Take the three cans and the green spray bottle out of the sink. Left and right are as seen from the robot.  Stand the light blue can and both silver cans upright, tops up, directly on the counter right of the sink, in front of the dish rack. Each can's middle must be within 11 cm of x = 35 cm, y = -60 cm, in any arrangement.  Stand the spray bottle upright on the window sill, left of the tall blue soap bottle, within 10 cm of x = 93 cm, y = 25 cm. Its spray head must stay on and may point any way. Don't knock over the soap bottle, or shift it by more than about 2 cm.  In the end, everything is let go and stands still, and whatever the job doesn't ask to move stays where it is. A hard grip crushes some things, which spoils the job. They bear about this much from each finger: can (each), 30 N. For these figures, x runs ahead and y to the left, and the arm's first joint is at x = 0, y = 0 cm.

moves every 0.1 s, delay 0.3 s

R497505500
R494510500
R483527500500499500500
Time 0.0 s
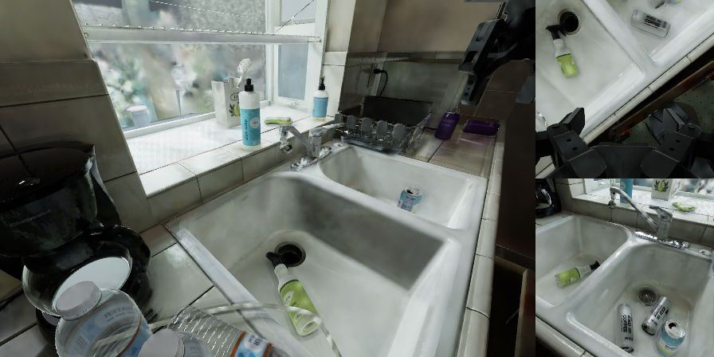C531 R587516335500600497600500508085

R476540500499498500500
R465557499499496500500
R461563499498496499500
R459567498498495499500
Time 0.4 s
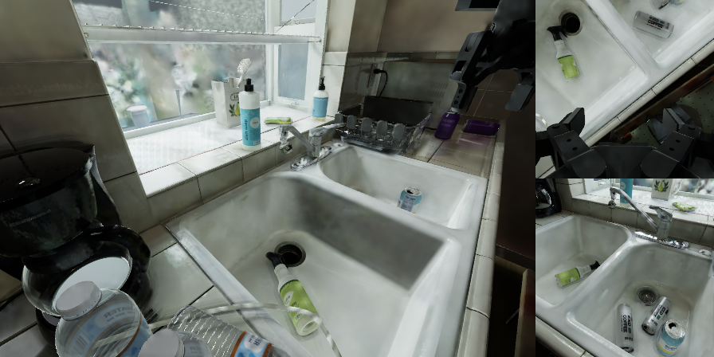C531 R584521336500600498600500508085

R461565499498495499500
R463563498499495500500
R463562498499495499500
R463561498498495499500
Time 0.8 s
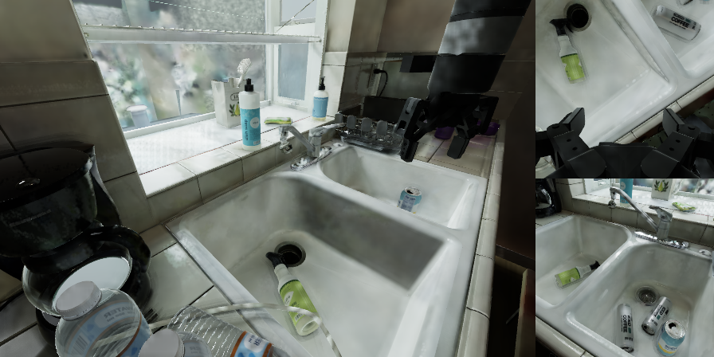C531 R570543336500600496599500514085

R463562498498495499500
R463562498498495500500
R463562498499495500500
R463562498498495499500
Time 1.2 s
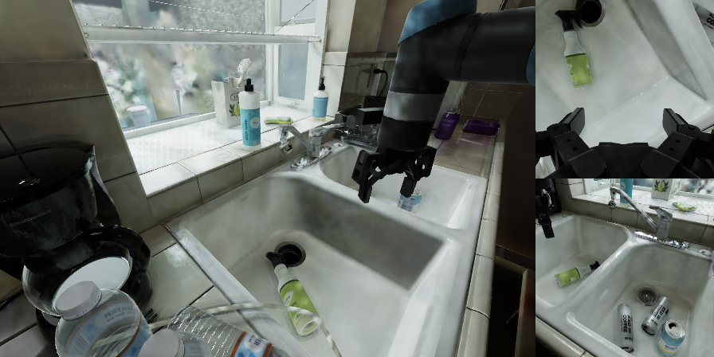C531 R556564337501600495598500520085

R463562498499496499500
R463562499499496499500
R464562499499495499500
R463564499498495499500
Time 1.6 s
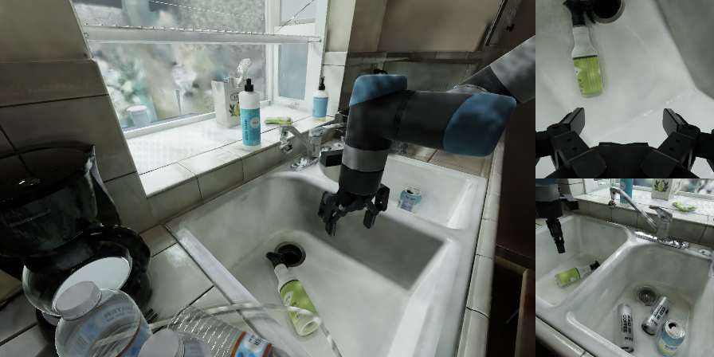C531 R542586337501600494597500526085

R462567499498495500500
R465564498499495500500
R469559498499495499500
R480541498499497499500
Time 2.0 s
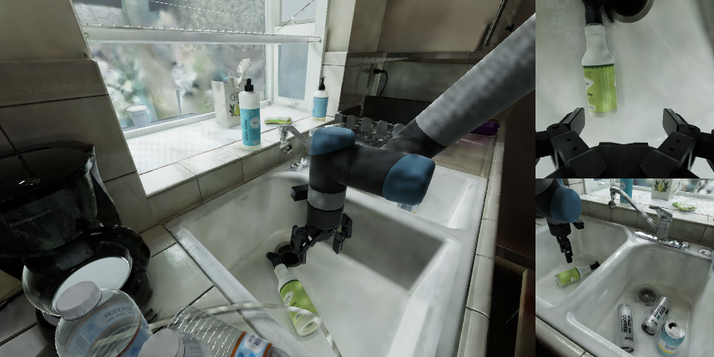C531 R528608337502600493595500531085

R487529498
R496513498
R499507498
R501502498
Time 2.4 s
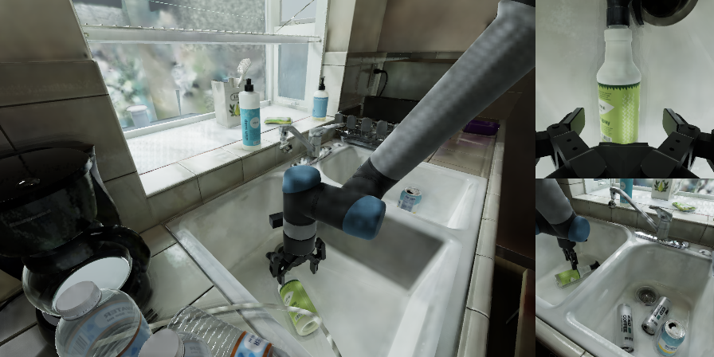C531 R518627337503600492593500536085

R501501498
R502501498
R502502498
R501501499
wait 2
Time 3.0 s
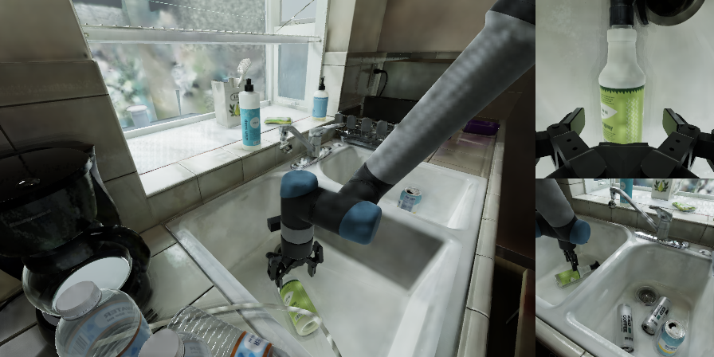C531 R517629337503600492593500536085

hold
R500503499
R500506499
R499514499
R498519499500499500500
R498527498
R499531498500498500500
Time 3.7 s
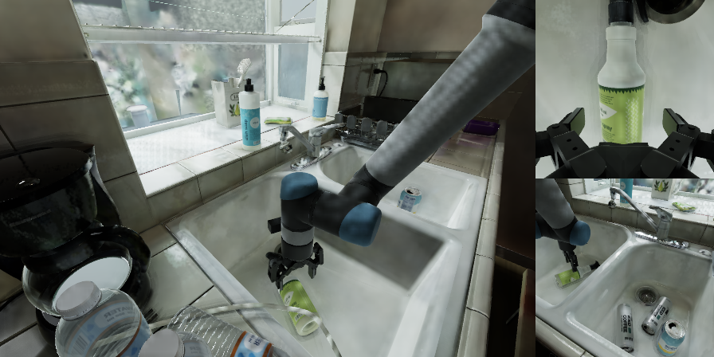C531 R517630337503600492593500536085

R500533498
R500531498
R500523498
R499515499
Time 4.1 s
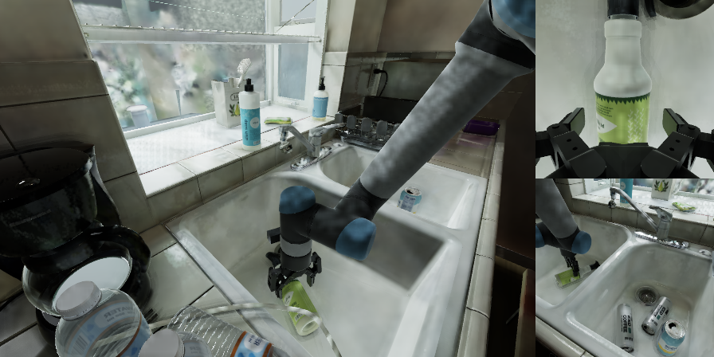C531 R517640336503600492593500537085

R499506500500500500460
R499502500500500500460
R500500500500500500460
R500500500500500500460
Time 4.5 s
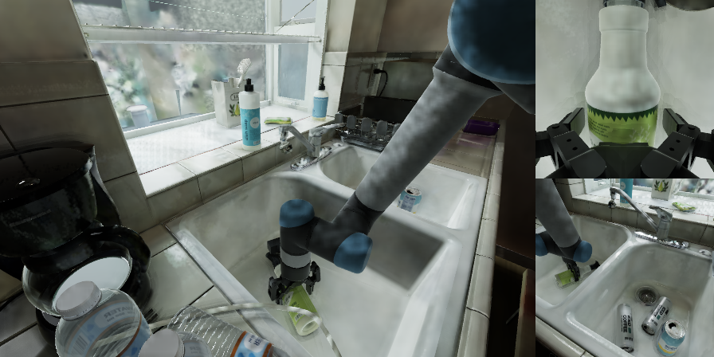C531 R517647335503600492593500538085

R500500500500500500460
R500500500500500500460
R500493500500500500460
R499486501
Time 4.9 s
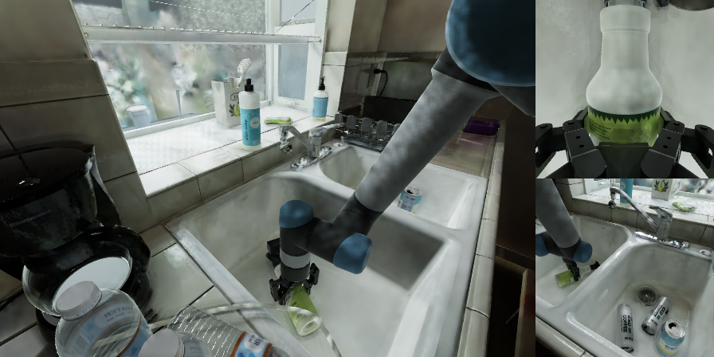C531 R517648335503600492593500538065

R496465503504500502490
R492448505508500504490
R486431509514499508490
R481426512518499510490
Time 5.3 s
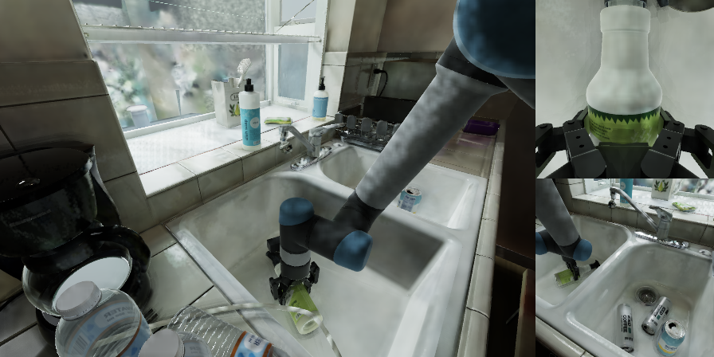C531 R517645336503600492593500538065

R475422516522499513490
R472421518524499514490
R469423520524498514490
R469425521524498513490
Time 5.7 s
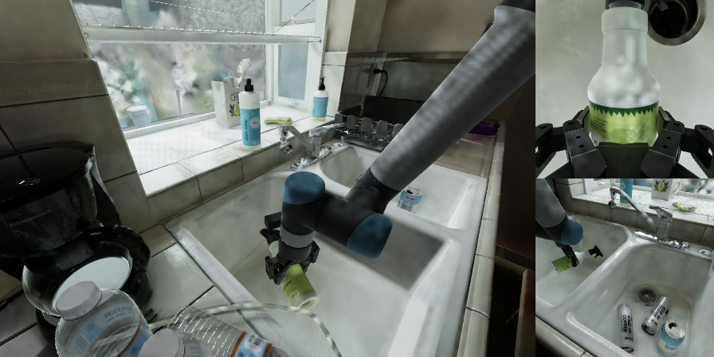C531 R512622339494599509592502539065

R466428523523498512490
R465428525523498512490
R462430526522498512490
R463432527522497512490
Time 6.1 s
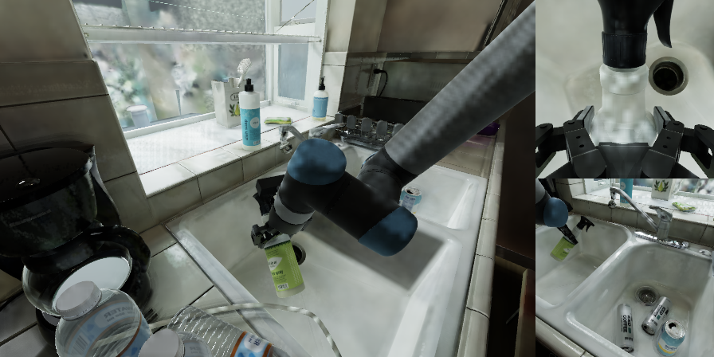C531 R501596346478590537591505542065

R461434528522497512490
R461436528522497511490
R457437530523497512490
R456438532524497512490
